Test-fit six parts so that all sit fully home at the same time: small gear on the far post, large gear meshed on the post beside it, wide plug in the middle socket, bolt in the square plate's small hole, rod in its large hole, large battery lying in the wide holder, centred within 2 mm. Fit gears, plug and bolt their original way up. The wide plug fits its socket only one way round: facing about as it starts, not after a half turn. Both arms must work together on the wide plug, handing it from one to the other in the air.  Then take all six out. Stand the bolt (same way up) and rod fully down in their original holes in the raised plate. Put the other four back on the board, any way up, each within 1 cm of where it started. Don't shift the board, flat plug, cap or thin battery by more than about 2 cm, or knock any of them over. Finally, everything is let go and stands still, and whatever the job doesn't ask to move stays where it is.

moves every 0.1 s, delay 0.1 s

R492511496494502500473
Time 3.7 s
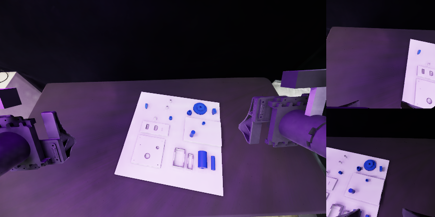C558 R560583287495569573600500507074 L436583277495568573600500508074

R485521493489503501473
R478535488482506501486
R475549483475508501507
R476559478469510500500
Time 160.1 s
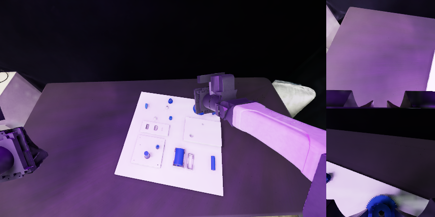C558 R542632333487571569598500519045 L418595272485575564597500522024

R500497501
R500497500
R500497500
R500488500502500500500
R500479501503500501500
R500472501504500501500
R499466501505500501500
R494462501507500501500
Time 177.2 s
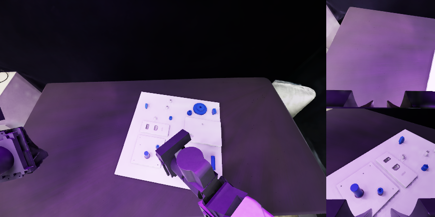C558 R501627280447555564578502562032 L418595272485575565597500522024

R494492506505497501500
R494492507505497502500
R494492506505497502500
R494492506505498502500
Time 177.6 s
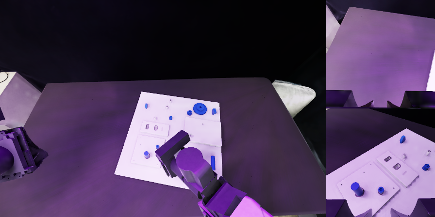C558 R501627280446554564577502564032 L418595272485575565597500522024

R496494505504499501500
R498496504
R499498502
hold
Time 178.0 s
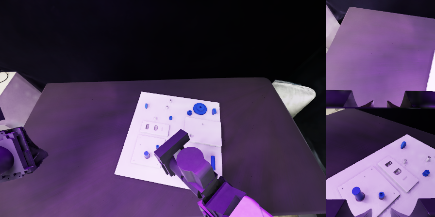C558 R500625281444551565576500565032 L418595272485575565597500522024

hold
hold
R493501508
R488503514501500501500
R484502518
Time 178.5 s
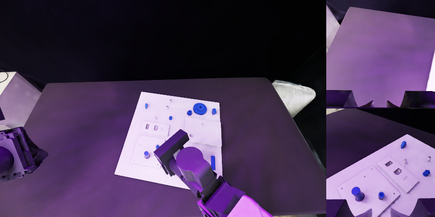C558 R499627282445552565576500565032 L418595272485575565597500522024

R483496519503500503500
R484490518504500504500
R485489517504500504500
R487491514504500504500
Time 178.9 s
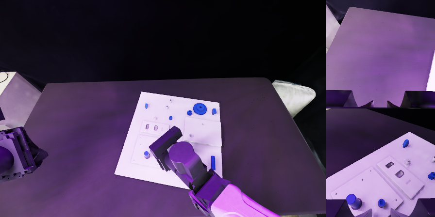C558 R496630285445553565576500565032 L418595272485575565597500522024

R491495511502500503500
R493498507501500502500
R494499506501500501500
R495497506
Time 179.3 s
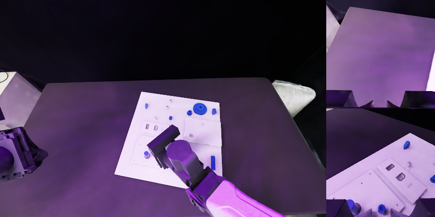C558 R495632287445552565576500565032 L418595272485575565597500522024

R494494506
R495493506
R495493506
R495493506
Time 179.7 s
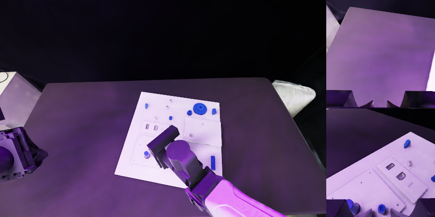C558 R495632287445552565576500565032 L418595272485575565597500522024

R495493505
R496493505
R497495503
R499498501
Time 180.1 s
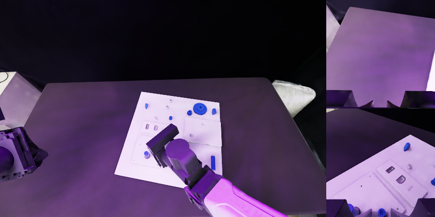C558 R494631288444551565576500565032 L418595272485575565597500522024

hold
hold
hold
R500500500499500500468
R500500500499500500468
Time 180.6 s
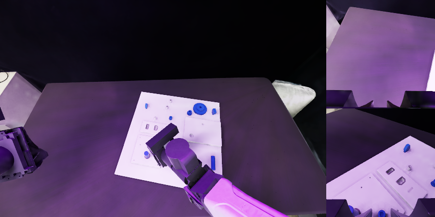C558 R493631288444551566576500565026 L418595272485575565597500522024

R500500500499500500481
R500500500499500500491
R500500500499500500490
R501500500499500499490
hold
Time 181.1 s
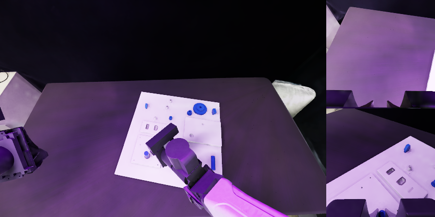C558 R493631288444551565576500565010 L418595272485575565597500522024

hold
hold
hold
hold
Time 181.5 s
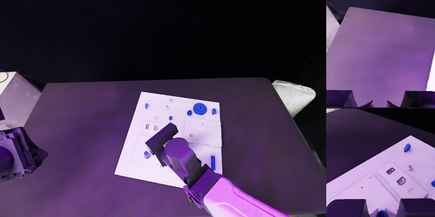C558 R493631288444551565576500565010 L418595272485575565597500522024

R499491501502500502490
R498483502504500503491
R497474502505500504491
R497466503507500506490
R498468503506500506491
R498474503505501505490
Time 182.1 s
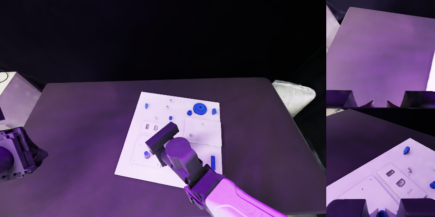C558 R493627289443549566576500565010 L418595272485575565597500522024

R498484502504501503490
R499490501502500502490
R501491501
R500490501502501502490
R500491500
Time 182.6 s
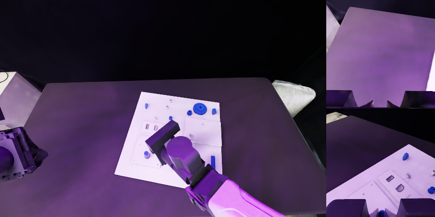C558 R492624289442547567576500565010 L418595272485575565597500522024

R500493500
R501497500
hold
hold
